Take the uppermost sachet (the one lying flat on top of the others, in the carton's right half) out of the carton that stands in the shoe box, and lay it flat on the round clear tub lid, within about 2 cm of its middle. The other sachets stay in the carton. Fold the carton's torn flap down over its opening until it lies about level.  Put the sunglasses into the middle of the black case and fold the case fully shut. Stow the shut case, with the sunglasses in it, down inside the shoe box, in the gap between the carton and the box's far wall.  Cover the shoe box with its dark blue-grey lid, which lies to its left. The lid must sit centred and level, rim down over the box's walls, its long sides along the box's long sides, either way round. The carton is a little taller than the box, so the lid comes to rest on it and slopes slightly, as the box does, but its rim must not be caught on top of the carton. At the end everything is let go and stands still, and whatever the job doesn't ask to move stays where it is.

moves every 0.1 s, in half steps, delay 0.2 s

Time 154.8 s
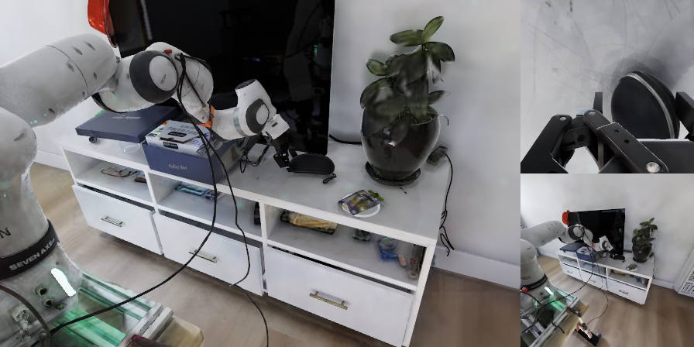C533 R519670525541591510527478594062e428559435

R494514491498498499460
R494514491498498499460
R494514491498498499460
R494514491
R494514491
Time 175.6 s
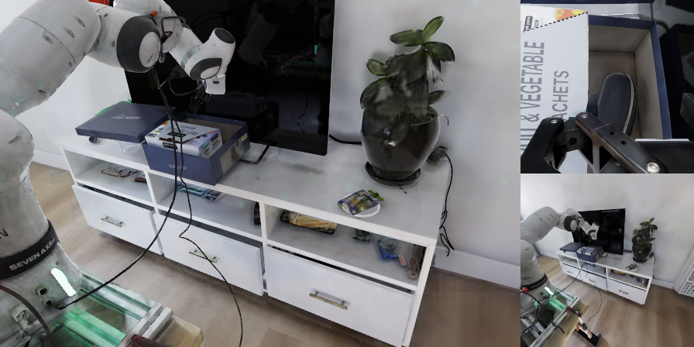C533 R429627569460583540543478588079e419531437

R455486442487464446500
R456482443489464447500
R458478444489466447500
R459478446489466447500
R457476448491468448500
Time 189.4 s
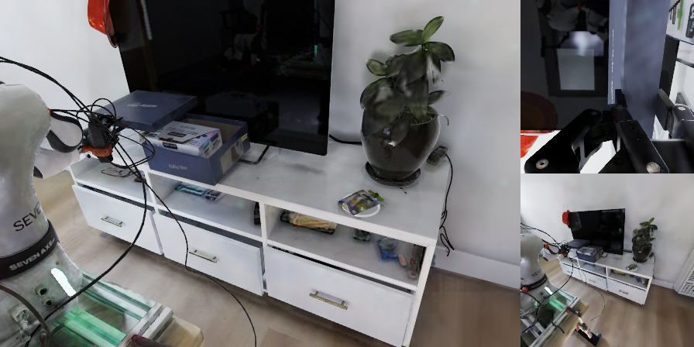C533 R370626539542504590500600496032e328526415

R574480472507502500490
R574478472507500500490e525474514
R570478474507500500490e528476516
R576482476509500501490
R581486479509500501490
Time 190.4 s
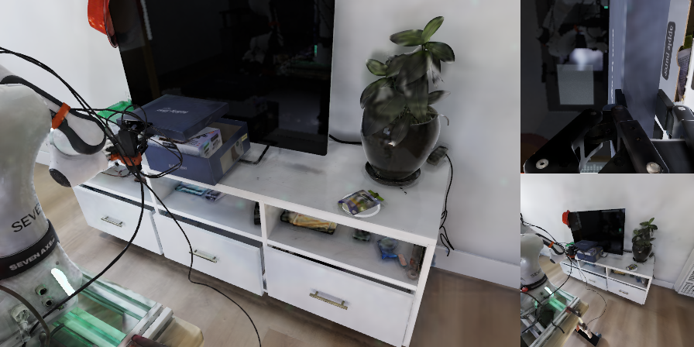C533 R400627525547505588499600495032e333523418

R530502517509494497490e520518528
R524504518508494498490
R521508519508494498490
R517510518508494498490
R513508520508494498490
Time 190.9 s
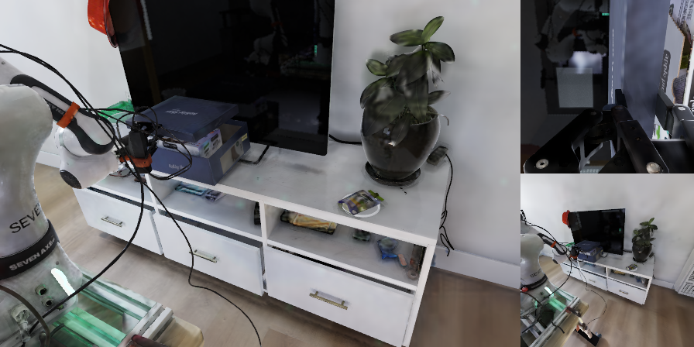C533 R407628524548505588498600495032e335524421

R510508521508494498490
R510508521510494499490
R509508523510494499490
R506506523508494498490
R501504524508494498490
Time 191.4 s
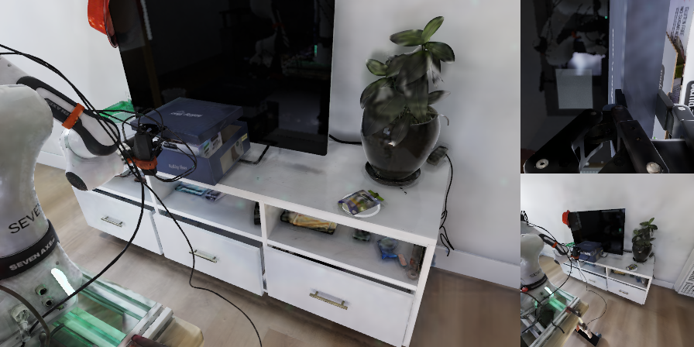C533 R411630523548505587498600495032e336525422

R497502527508494498490
R494500527508494498490
R494500527508494498490
R494500527508494498490
R496502524508494498490
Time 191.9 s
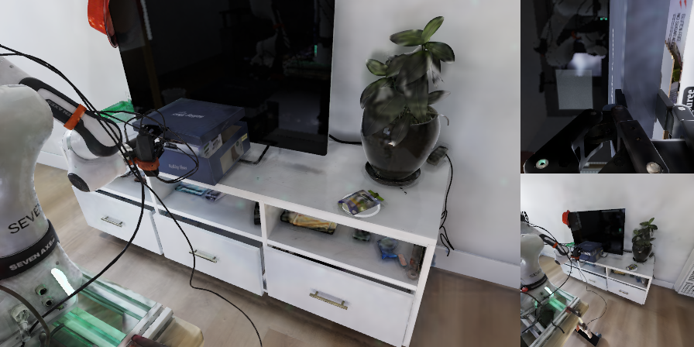C533 R411630524548504588499600496032e336526423

R498504518506496499490
R499504509
R498502503
hold
R497498498
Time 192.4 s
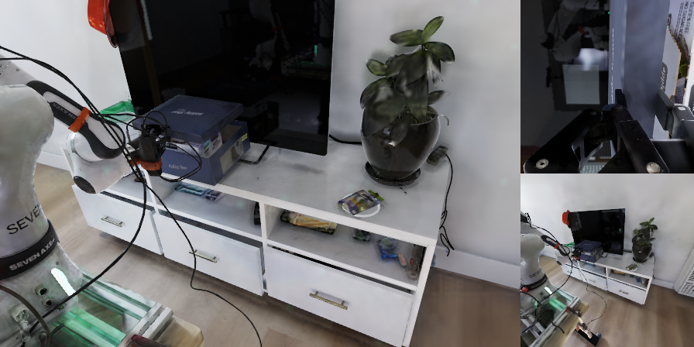C533 R411631526546501589499600499032e337528425

R498496496
R499496497
R499496497
R499496497
R499496497
R499496497
R499496497
R501496503492500497490
R503496507487502494490
R504496512481502492490
R507496514476504489490
R506500516474504492490
R505504515476504494490
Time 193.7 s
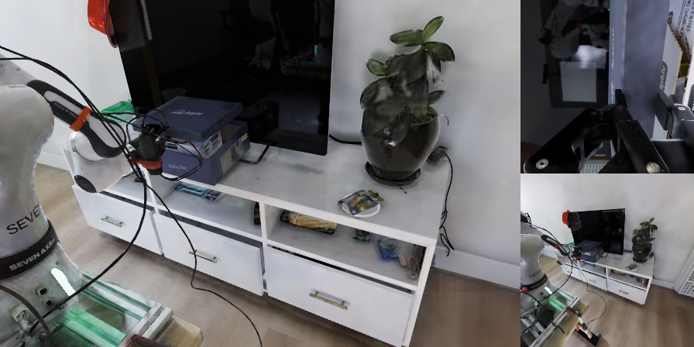C533 R411631528545504589503600494032e338527425

R502514511479502498490
R503522509480502501490
R509522504484504502490
R518516502487506501490
R522510500490506501490
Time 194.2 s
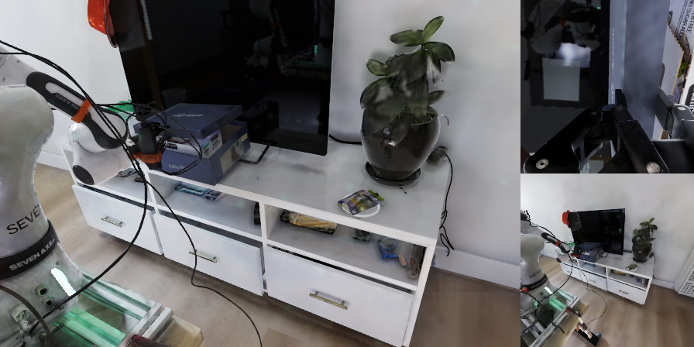C533 R411633529545511589504599486032e339525425

R524508499493506500490
R525506498493506500490
R527506496493506500490
R521506497494506506490
R518506498495506508490
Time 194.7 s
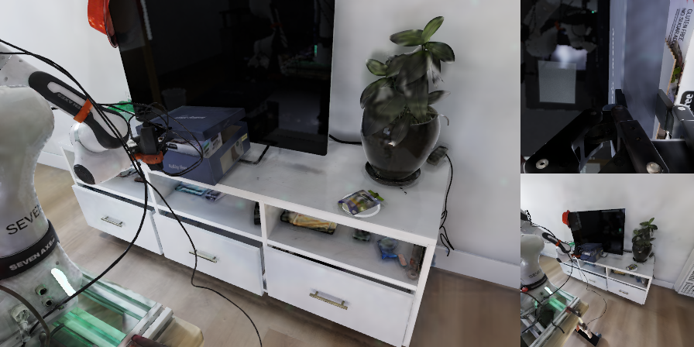C533 R413633528546512588504599485032e339525425

R513506499496504514490
R510506499496504517490e529474510
R507506497496504517490e526472508
R504506493496504514490
R499506487495504511490
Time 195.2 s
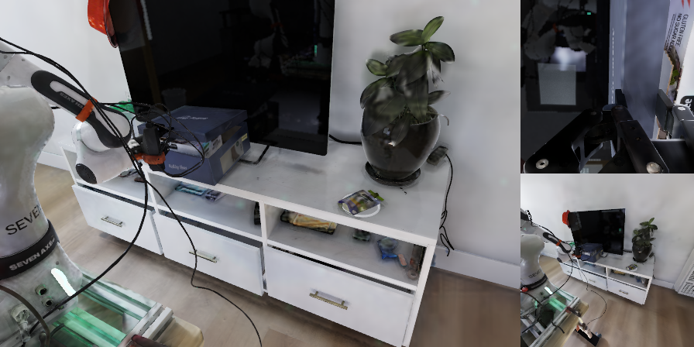C533 R414633528546513588499599486032e340525426

R495508485495504511490
R495516485497502508490
R498522489499502504490
R500526493
R503530495504502501490
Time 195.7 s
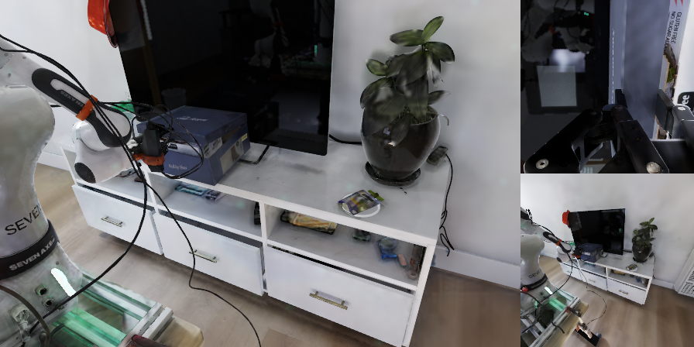C533 R413634527546514588496599486032e341524426

R505528496
R507532497
R508534498504504501490
R507534500504504501490
R507538500506504502490
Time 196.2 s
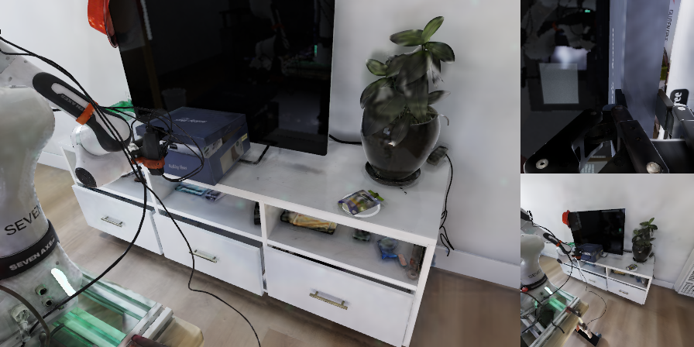C533 R413636526545512589497599488032e341526427

R507540500506504502490
R506538502506504502490
R508534503503506502490
R508530503502506504490e510522514
R509526501501506506490
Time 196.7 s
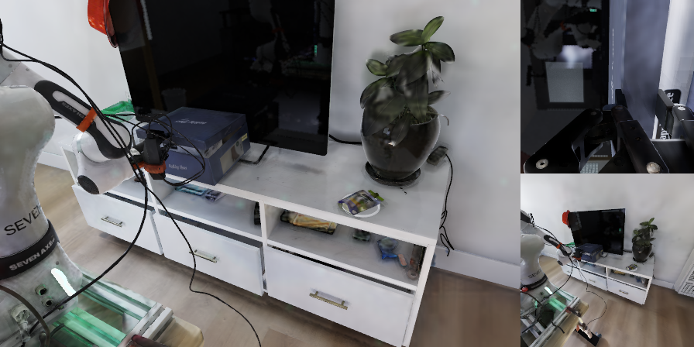C533 R413638526545508589499600491032e341529428

R509522501499506504490
R510522499499506504490
R510522499499506504490
R510522499498506503490
R509522497498504503490
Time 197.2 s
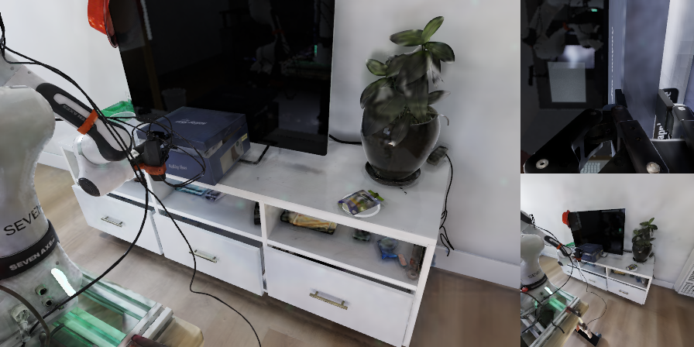C533 R413639527545508589498600493032e341531429

R509518494
R509514494
R506508494
R502506497
R499502497
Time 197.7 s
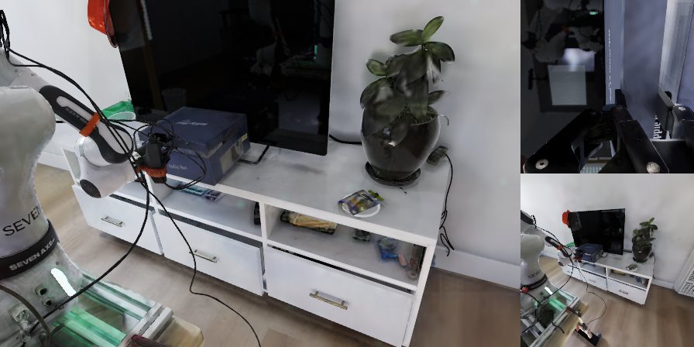C533 R414641527546508588497600492032e342531429

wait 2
R499486497
R499472497
R498456496
R498442496
R492432502497502498490
R481416514499500494490
R480422513501498491490
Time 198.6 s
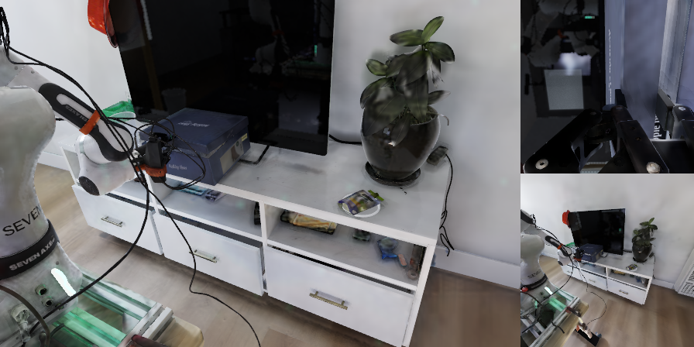C533 R414640527548512587493599490032e343529429

R482432510502496489490
R486444503502496489490
R487452501502494489490e498470484
R489454502503494488490
R489454502503494488490
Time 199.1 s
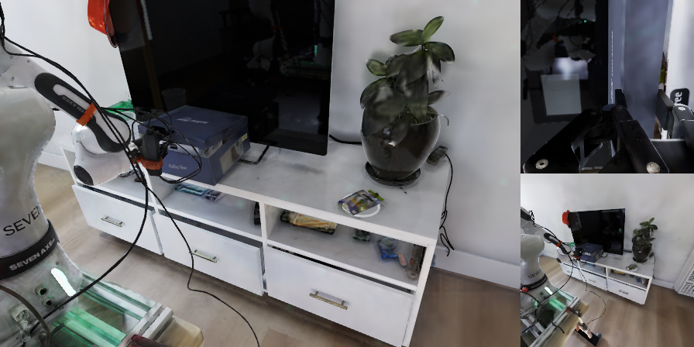C533 R413636528549513586492599489032e343524428

R489456502504494491490
R491464503505494492490
R494478501503496495490
R497490501
hold
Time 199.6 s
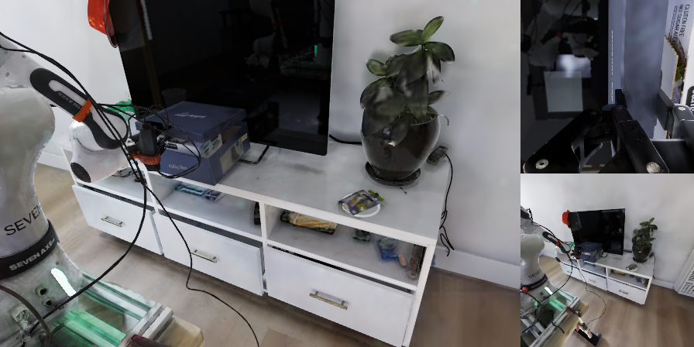C533 R412631528549510587497599490032e343522426

R501502503
R499504504
R501504506
R502504504
R502504504
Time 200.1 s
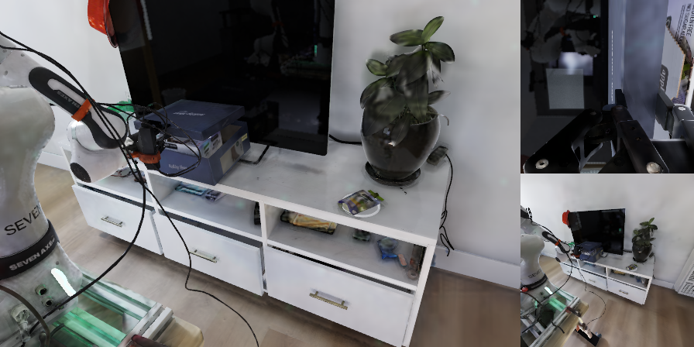C533 R412630528548510587498600490032e343521426

R502504504
R502504504
R502504504
R502504504
R501506506497500498490
R502506508494500494490
R502508508489502491490
R502510508488502490490
R503516507486502493490
R504522505485502497490
R505526503486502500490
R505528503484502502490
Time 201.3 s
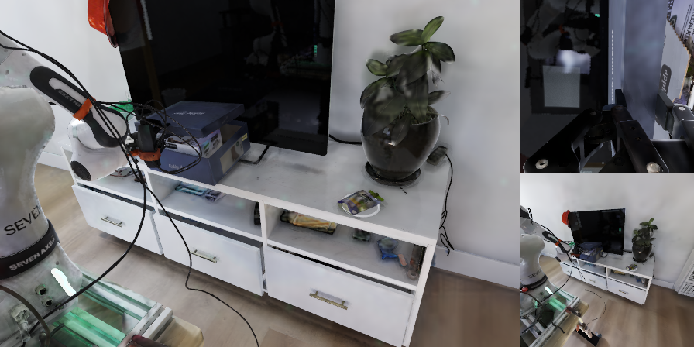C533 R412630529548511587502599486032e343521426

R507524500487502501490
R509518497490502501490
R511514495493502500490
R512512493493504500490
R513512492493504500490
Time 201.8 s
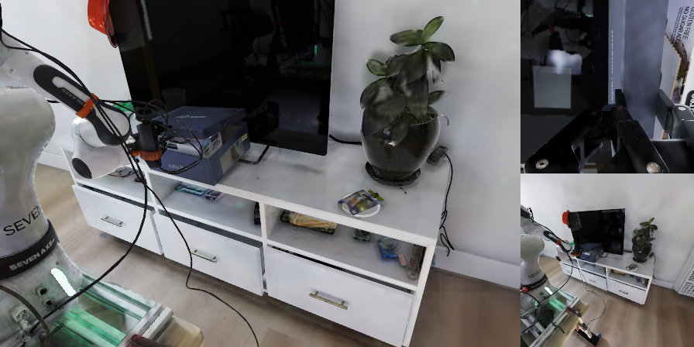C533 R413632529548514586502598483032e344521427

R514512490493502500490
R511512490493502503490
R508510491495504504490
R505510492496504507490
R505510492496504509490
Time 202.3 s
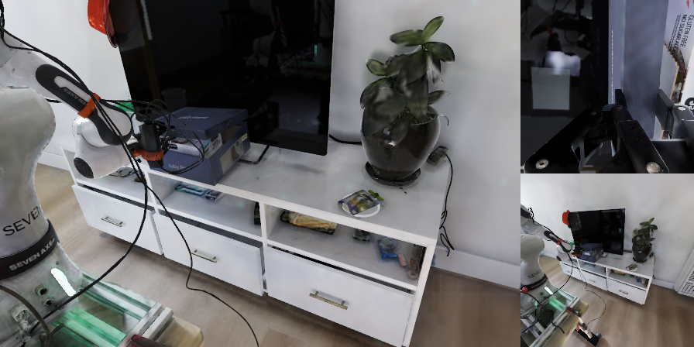C533 R415633529549515586502598482032e345521427

R505510492497506512490
R505510492498506513490
R504508493497506512490
R504508493497506512490e515484503
R506506494497506512490
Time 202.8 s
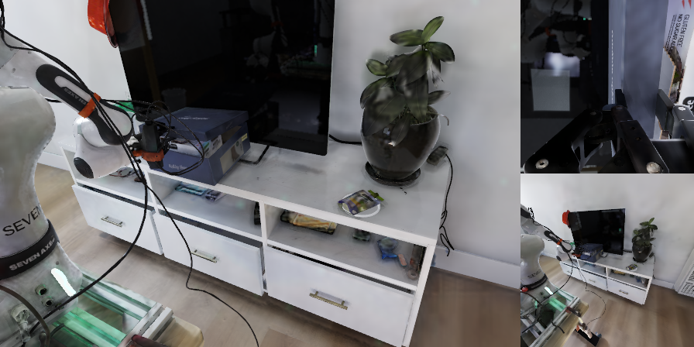C533 R415633529549516586498598483032e345521428

R504506493497506512490
R504506493497506512490
R503504492498504511490
R500504493497504508490
R500504493
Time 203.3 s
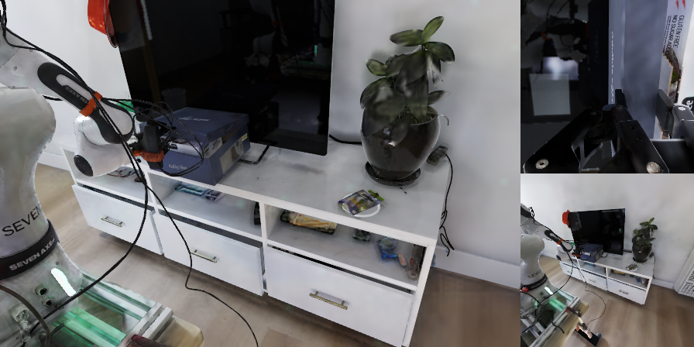C533 R415634529550519585493598483032e347520428

R500504493
R500504493
R501502496
R501502496
hold
